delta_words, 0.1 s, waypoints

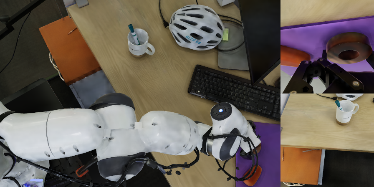R 451 1145 232, 56 81 -16, 27 0 96, 75. Camera 1167, 0 93 37, 100 0 0

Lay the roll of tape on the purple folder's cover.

R near 1 close 40
